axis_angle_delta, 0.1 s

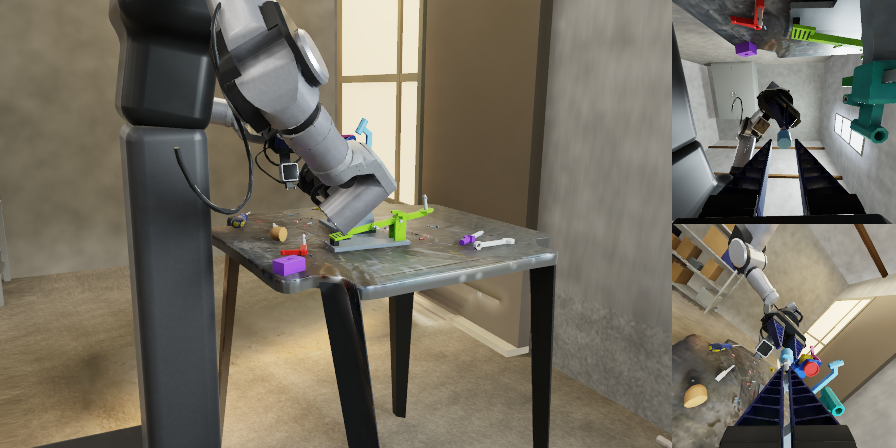R 238 -19 188, 6 99 16, 71 -15 69, 8. L 241 26 197, -4 -98 -21, 100 -4 0, 33. Camera -218 -1180 325, 39 90 -22, 92 -40 0

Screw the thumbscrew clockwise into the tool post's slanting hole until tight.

right position: 0.0 0.0 0.0; gripper: 0.0
left position: 0.0 -0.5 0.0; rotation: -0.70 -0.45 -0.55 0.2; gripper: 3.2
